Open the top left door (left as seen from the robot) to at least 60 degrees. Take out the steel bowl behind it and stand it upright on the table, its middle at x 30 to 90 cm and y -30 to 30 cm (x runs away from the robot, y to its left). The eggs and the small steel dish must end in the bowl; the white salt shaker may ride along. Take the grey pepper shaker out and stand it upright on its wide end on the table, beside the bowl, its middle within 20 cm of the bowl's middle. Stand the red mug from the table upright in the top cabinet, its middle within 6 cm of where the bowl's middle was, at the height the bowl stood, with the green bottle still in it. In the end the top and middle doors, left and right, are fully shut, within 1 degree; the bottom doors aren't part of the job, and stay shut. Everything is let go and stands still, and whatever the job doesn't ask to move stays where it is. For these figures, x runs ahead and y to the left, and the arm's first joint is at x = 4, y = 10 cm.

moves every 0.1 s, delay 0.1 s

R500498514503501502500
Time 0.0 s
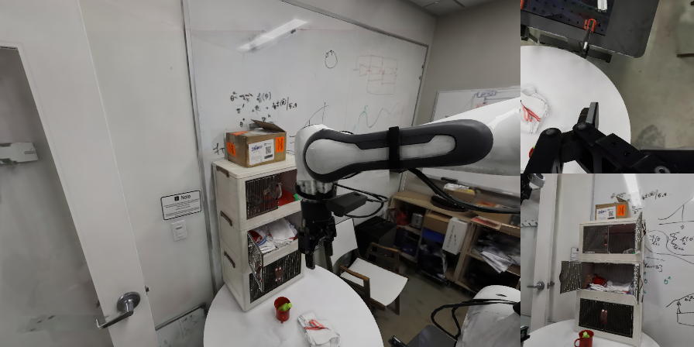C518 R537599359508596474429487431087e621524298

R500496528505502504500
R501493542508503505493
R502491551509503506493
R502490555510502506495
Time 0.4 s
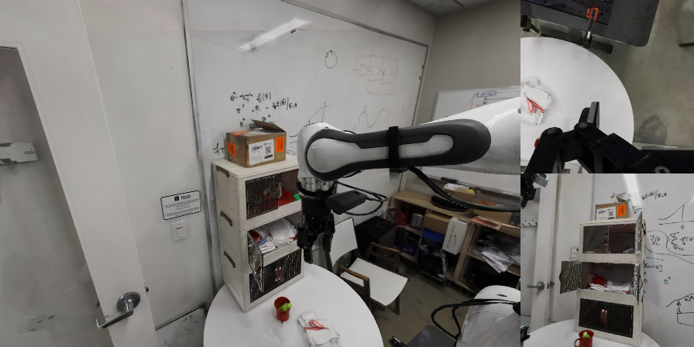C518 R537598367503598479427488433080e621524299

R501491544508501504500
R501492544508501504495
R500491547508501504495
R500490552509501505495
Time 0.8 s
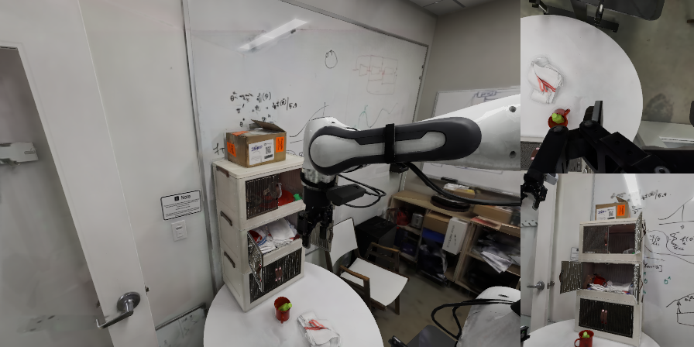C518 R537596378498599486426489434078e620523300

R501491545508501504500
R501491546508501504495
R500491548509501504495
R500490553510501505500
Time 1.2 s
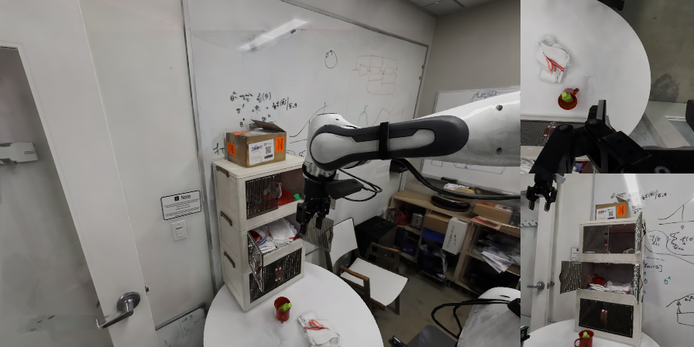C518 R537594391492600495424490436070e619523302

R501491545508501504500
R502491546508501504495
R502491549509501504495
R502490554510501504500
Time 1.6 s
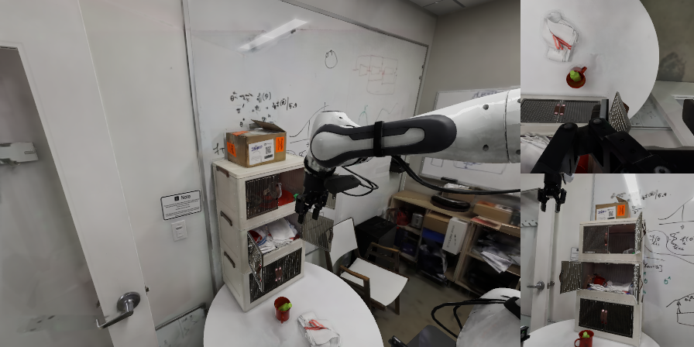C518 R537592404486599503423491437065e617522305

R502491545509500503500
R502491546509500503500
R501491549509501503500
R501490553510501504500
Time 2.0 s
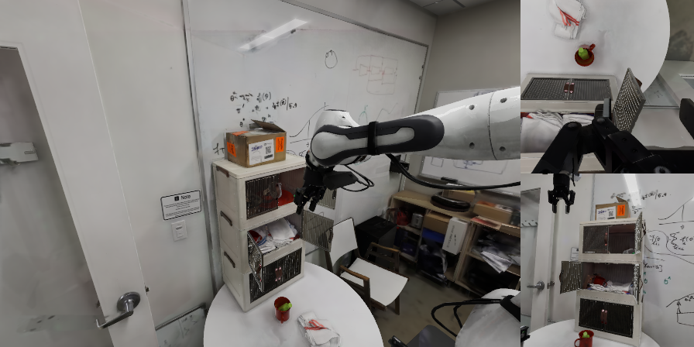C518 R537590414482598511422493438065e615522307

R502491546508501503500
R502492547509501503491
R502491549510501503491
R501490553511501504494
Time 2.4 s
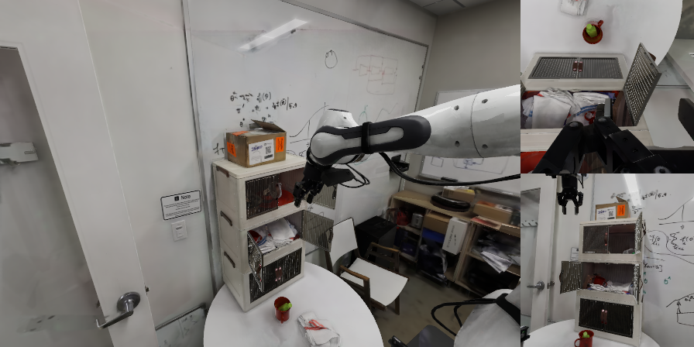C518 R537588427478596519420494440059e613521311

R502491545509500502500
R502491546508500502496
R501490549509500503500
R501489554510501504500
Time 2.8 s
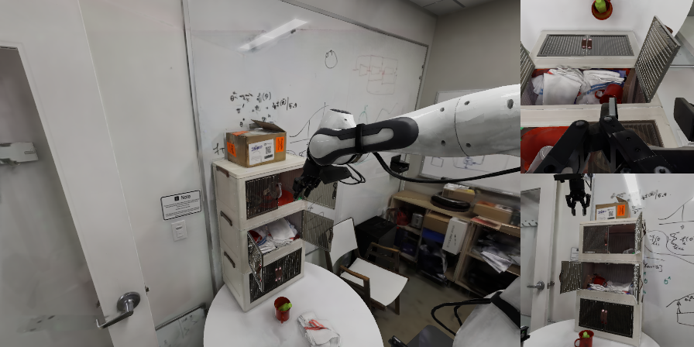C518 R538586439475593528419496441054e611521316

R501491546508501503500
R500492545508500504495
R499491544508500504495
R499491542508500504500
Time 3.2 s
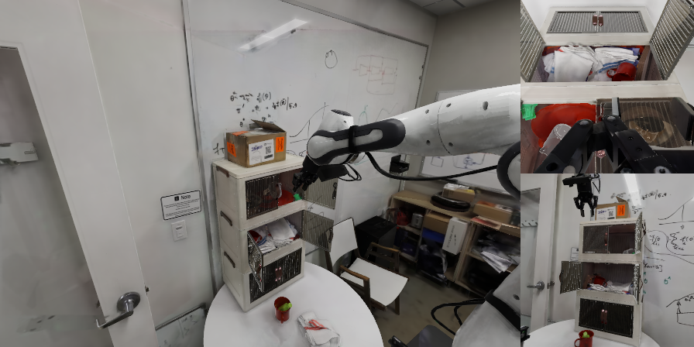C518 R538584453472589537418498443047e608521321

R499492539507500504500
R498493533506500503500
R498493528505499503500
R498493524504499503500
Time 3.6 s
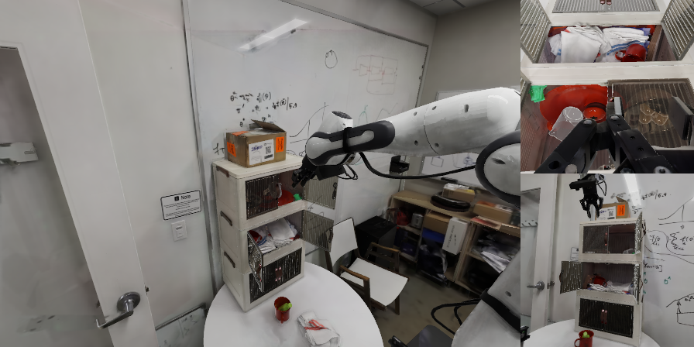C518 R538583461471586543417499444047e607522325

R499493521504499502500
R500494519504499502500
R500494518503499502500
R500495517503499502500
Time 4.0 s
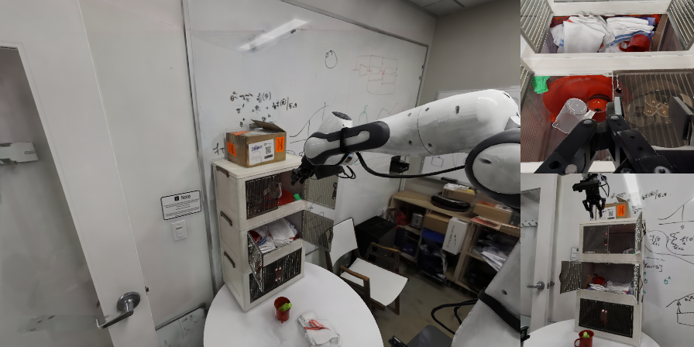C518 R538582465470584545417500445047e606522328

R500495517503499502500
R499495515503499501500
R499496512
R499496509
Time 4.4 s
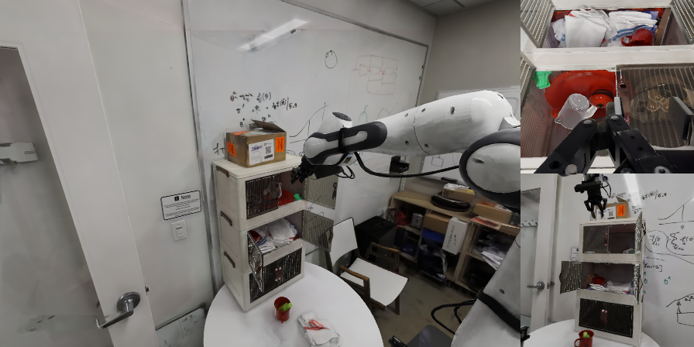C518 R538582468469583547416500445047e605522329

R500496508
R500496507
R500497506
R500499504
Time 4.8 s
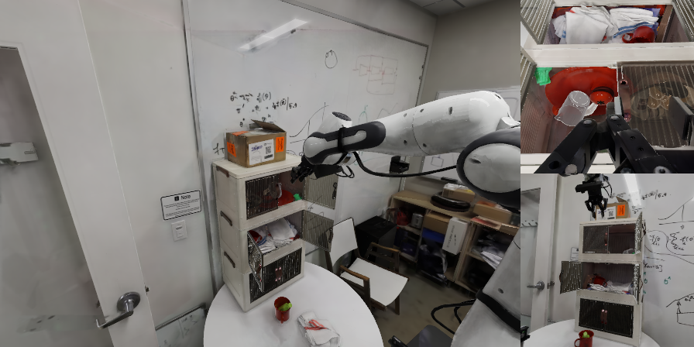C518 R538581469469582547417500445047e605522330

R500500502
hold
hold
hold
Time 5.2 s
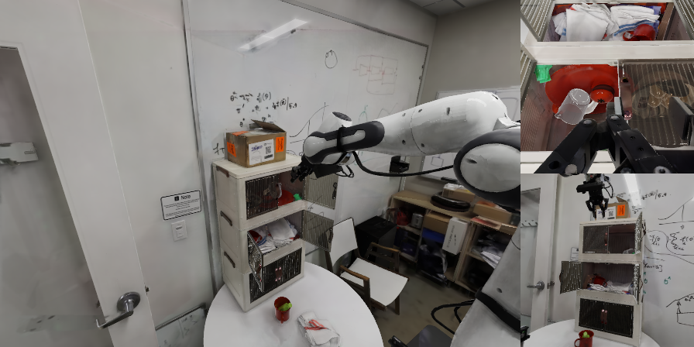C518 R538581470468582548417500444047e604523331

hold
R494510508
R488520517499500500500
R487521518
R483527524498499499500
R480529527
R478530530498499499500
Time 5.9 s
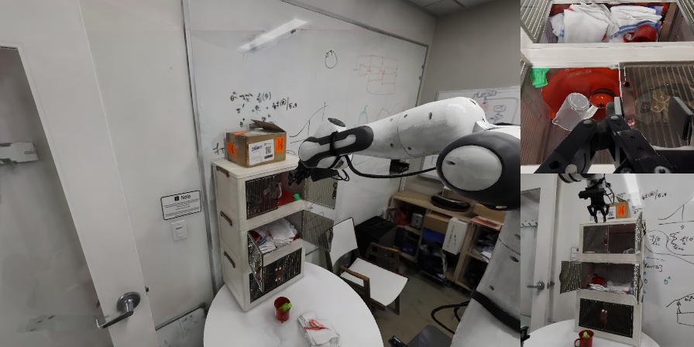C518 R535589475469583546417500444047e600525337

R476532532
R475533534498499499500
R475532534
R474529535
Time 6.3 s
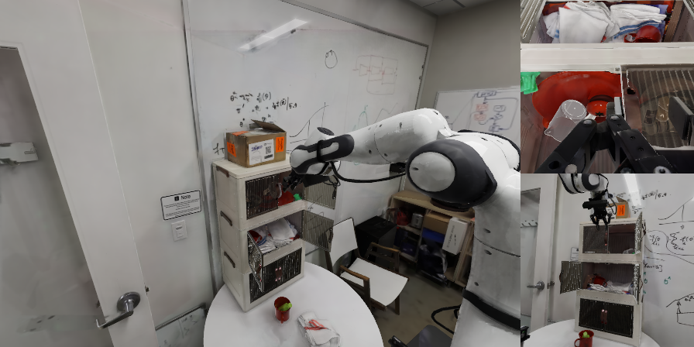C518 R529599484469584544417499444047e594529348

R474527536499500499500
R475521533
R477516530
R483508520
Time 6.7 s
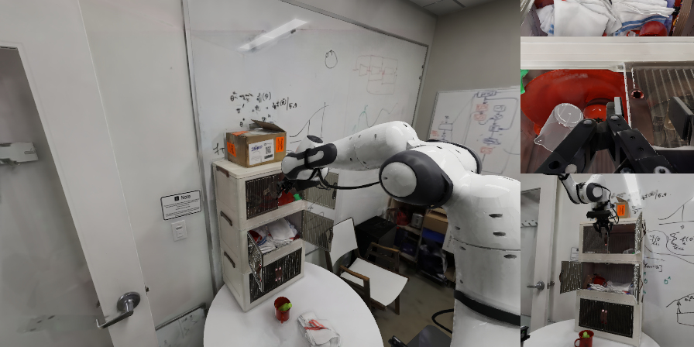C518 R523607493470585544418500443047e589535357

R489502511
R493498504499501500460
R496497500499501500460
R498498497498501500460
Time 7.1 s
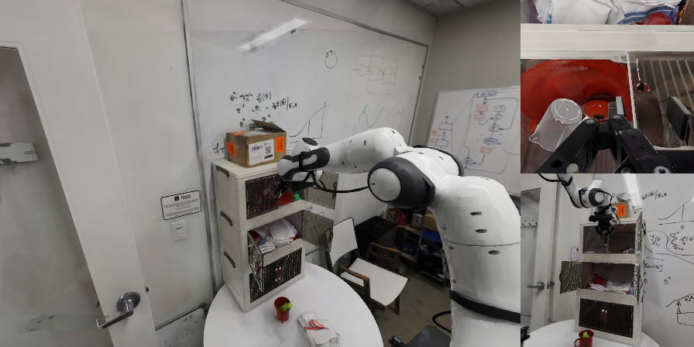C518 R521608497470584545418501443038e586539361

R499500496498501500468
R500502497499501500478
R500502497499501500479
R500502497499501500479
